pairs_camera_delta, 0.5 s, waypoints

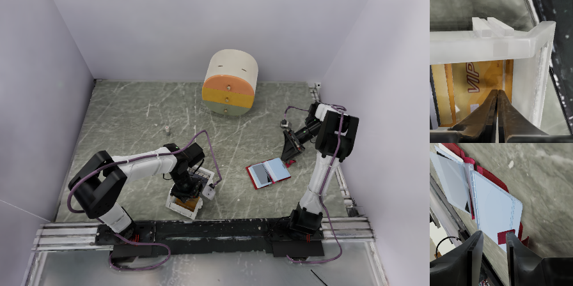R 290 61 1032, -76 55 35, 54 23 81, 24. L -109 214 914, 27 77 57, -36 63 -69, 0. Camera 938, 4 -51 -86

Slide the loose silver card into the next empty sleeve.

R: grip=+1 | L: position x=-5 y=+16 z=+1 rotation rx=-3.5 ry=-0.9 rz=+0.3
